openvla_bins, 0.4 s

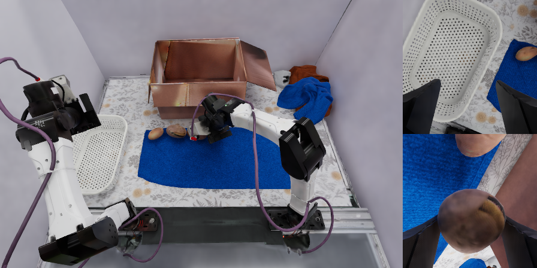R 73 -31 907, -20 23 95, -41 -90 13, 67. L -376 -33 671, -27 -23 94, 92 -35 18, 69. Camera 852, -2 -51 -86

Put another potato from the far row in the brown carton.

130 88 72 137 104 179 71 128 128 128 128 128 128 191
